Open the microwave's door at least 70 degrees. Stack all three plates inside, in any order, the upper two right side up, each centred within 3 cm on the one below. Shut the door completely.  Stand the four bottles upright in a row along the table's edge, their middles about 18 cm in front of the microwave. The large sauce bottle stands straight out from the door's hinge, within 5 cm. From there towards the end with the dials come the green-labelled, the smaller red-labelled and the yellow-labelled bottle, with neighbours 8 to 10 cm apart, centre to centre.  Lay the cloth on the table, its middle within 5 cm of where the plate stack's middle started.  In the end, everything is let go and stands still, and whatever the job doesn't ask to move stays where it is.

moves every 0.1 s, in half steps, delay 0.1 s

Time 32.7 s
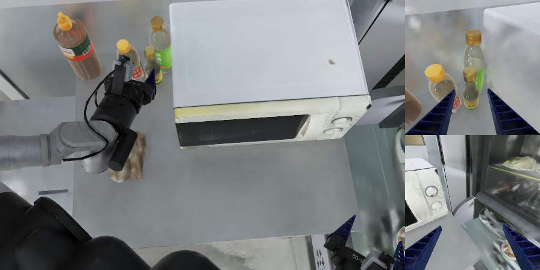C572 R597716273552524582585496447104e529710159 L464732379526534590596501472055e390677297

hold
hold
hold
L505508520499500498488
L507514539499500498488
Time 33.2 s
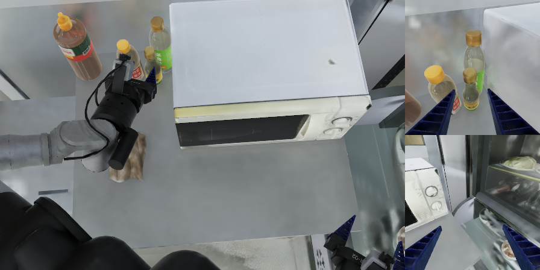C572 R597716273552524582585496447104e529710159 L465732380526534590596500472052e391678298

L509516551500498500493
L511520552
L512516545
L509514538
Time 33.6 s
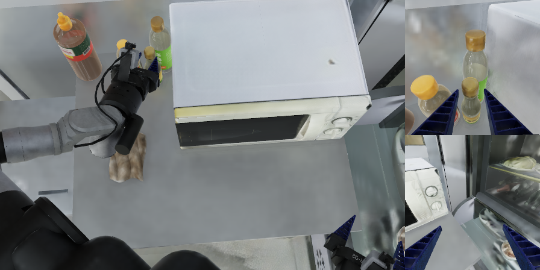C572 R597716273552524582585496447104e529710159 L467736390526534590596500473043e395680301

L506508522
L501502506
hold
hold
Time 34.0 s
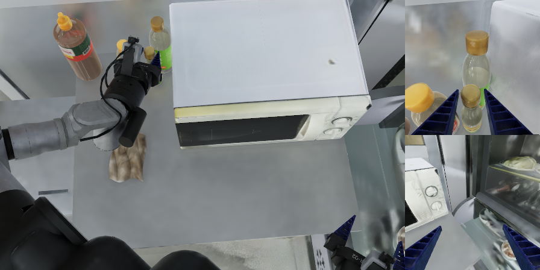C572 R597716273552524582585496447104e529710159 L468737394526534590596500473043e398682302

L500502500500500500460
L500502500500500500460
L500502500500500500470
L500502500500500500470
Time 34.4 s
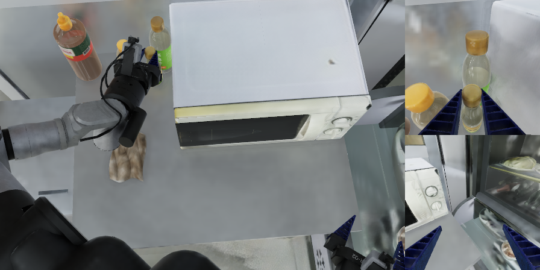C572 R597716273552524582585496447104e529710159 L468737394526534590596500473031e398682302

L500500500500500500470
L500486500
L500470500
L501458502
L500456504
L500474504
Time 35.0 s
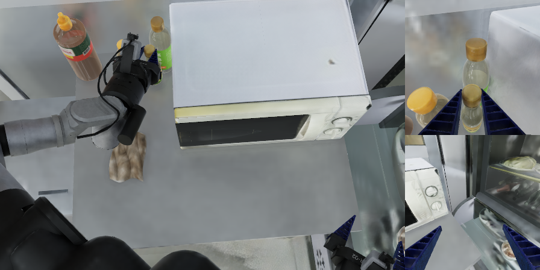C572 R597716273552524582585496447104e529710159 L468733393526535590596500473031e397679304

L500486504
L499492503
L499492503
L500492504
L500492504
L500492504
L499494503
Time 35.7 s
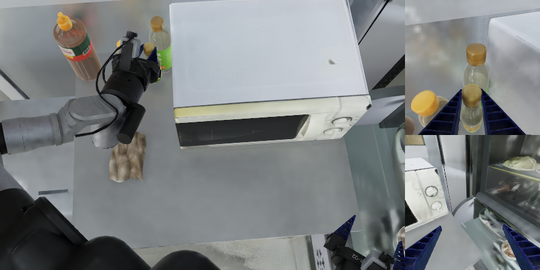C572 R597716273552524582585496447104e529710159 L468731393525535590596500473031e396677304

hold
hold
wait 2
L502498481500502500490
L503494463500504500490
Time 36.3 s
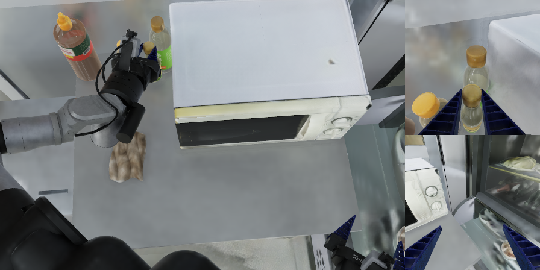C572 R597716273552524582585496447104e529710159 L468730393526534590596500473031e396677304

L507492435498510501490
L507488415500512500490
L511488387499516498490
L514488370497520499490
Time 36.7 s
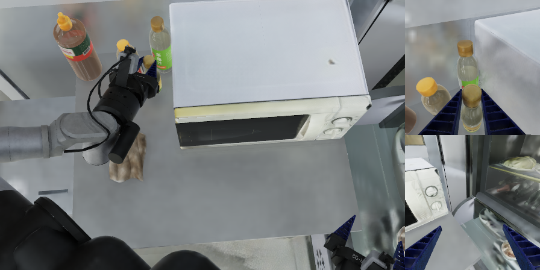C572 R597716273552524582585496447104e529710159 L469727379532533589594501466031e390674299

L518492364497526499490e453480442
L518494364498530501490e454480435
L519502361496536502490
L523506361496544500490
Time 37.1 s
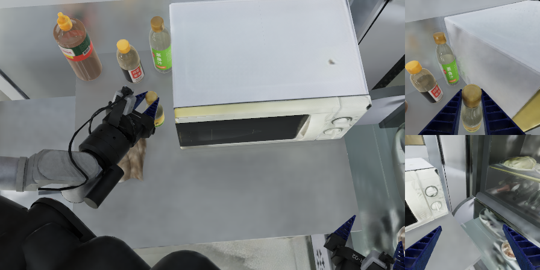C572 R597716273552524582585496447104e529710159 L473725351550533580585501447031e381668289

L525518375496550500490
L529526392496552502490e480470463
L553528406499548503490e494508483
L577524415499542503490
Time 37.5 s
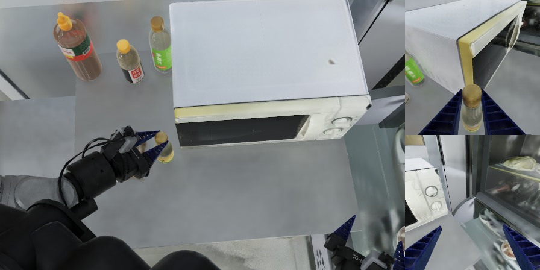C572 R597716273552524582585496447104e529710159 L481727326576534556559500419031e377661283

L605512427500534500490
L613510436499528498490
L624502440498522496490
L627502445498518496490
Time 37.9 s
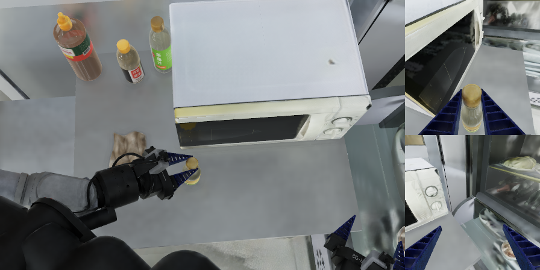C572 R597716273552524582585496447104e529710159 L502731311586535537539501408031e384673290

L634500446496514497490
L634500451497512499490
L634498452499512498490e616590516
L634498457501508497490e622582500
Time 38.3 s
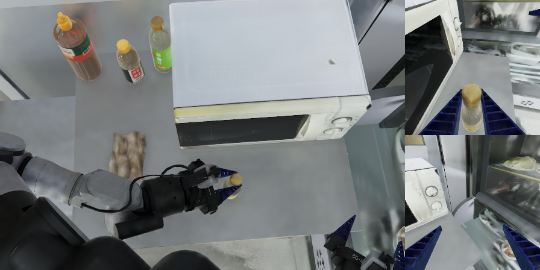C572 R597716273552524582585496447104e529710159 L529732302589535528530501405031e405691299

L630498461498506496490
L625498461499508498490
L605508469
L585516473e578530474
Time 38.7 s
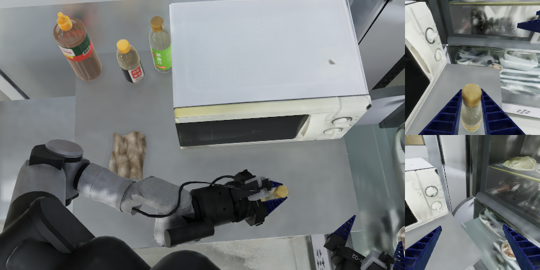C572 R597716273552524582585496447104e529710159 L555732295591534524526500403031e428704299

L547530482e540522472
L522530490498502501490
L506520495
L505504491
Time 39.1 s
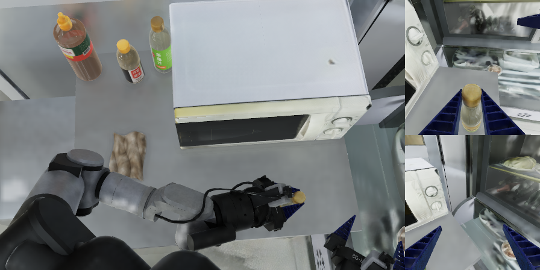C572 R597716273552524582585496447104e529710159 L563737293591535524526501403031e437707296

L505500491
L505500491
L503500492
L503500492
L501500493
L502500495
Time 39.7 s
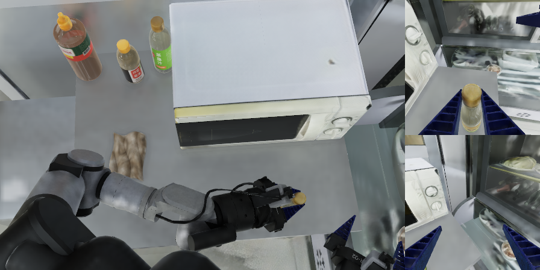C572 R597716273552524582585496447104e529710159 L563737292591535524525500403031e438707295

hold
hold
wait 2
L500500500499500498525
L500500500499500498525
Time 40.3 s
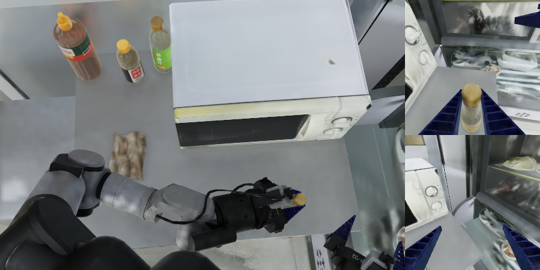C572 R597716273552524582585496447104e529710159 L564737291591535523525500403033e438707295

L499500503500500500521
L497502504
hold
hold
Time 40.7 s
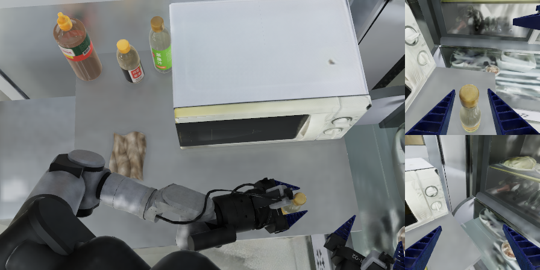C572 R597716273552524582585496447104e529710159 L564737291591534523524499403055e438707295

hold
L480494496
L463486491
L433490494501502497500
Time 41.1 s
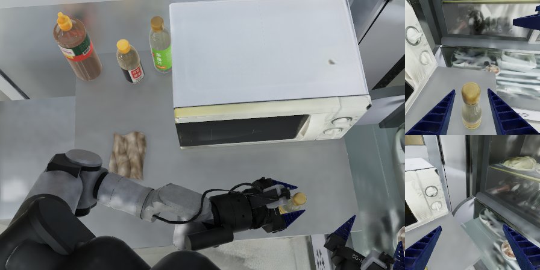C572 R597716273552524582585496447104e529710159 L561736291591534523525500403055e434707295

L412494497
L388510515497500495500
L375514530498498490500e355464451
L361522543498490496500e359454429
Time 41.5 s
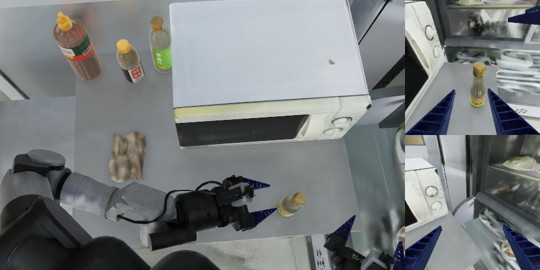C572 R597716273552524582585496447104e529710159 L542735293593529522524499403055e414702293

L361510548496484500500
L362498549495480504500
L364492553496474506500
L368486558494472507500e422428409
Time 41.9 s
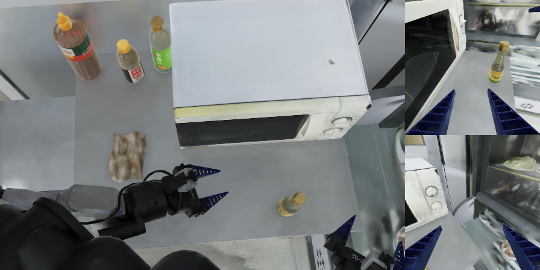C572 R597716273552524582585496447104e529710159 L513736304589530533536497407055e389690278

L368484562493470510500e437424413
L376478576494470507500
L385480585494472507500
L391480598497474508500
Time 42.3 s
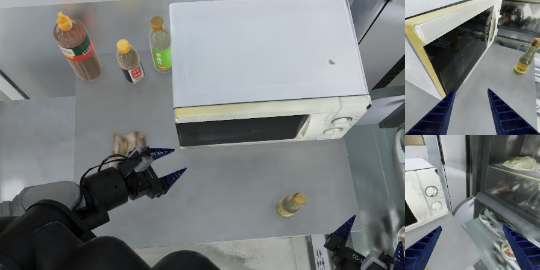C572 R597716273552524582585496447104e529710159 L487732318579536549555495416055e376675264

L400478602499478507500
L406480610499480507500
L410482615497480508500
L415480620500482509500
